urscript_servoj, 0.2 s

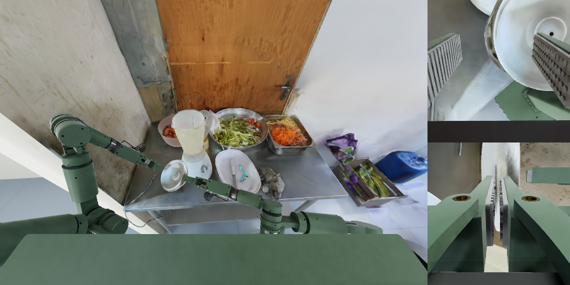R joints 124 -80 6 101 -9 -33 116, 418 108 237, 44 84 -33, -17 44 88, 3. L joints -114 -101 108 -127 -20 131 -3, 479 256 248, 21 -38 -90, -57 -79 21, 60. Torso joints 357. Base. Head 0 48. Camera 113 -1 804, 68 0 -74, 0 -100 0
servoj([2.1644, -1.3954, 0.1015, 1.7705, -0.1519, -0.5809, 2.0235]) # right
rq_move(245) # right
servoj([-1.9949, -1.7571, 1.8840, -2.2117, -0.3451, 2.2898, -0.0531]) # left
rq_move(75) # left
set_torso([0.357])
set_base([0.000, 0.000, 0.0000])
set_head([0.0002, 0.8372])

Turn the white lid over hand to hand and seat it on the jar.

rq_move(255) # right
servoj([-2.0012, -1.7574, 1.8799, -2.2122, -0.3490, 2.2969, -0.0545]) # left
rq_move(69) # left
set_head([0.0001, 0.8352])
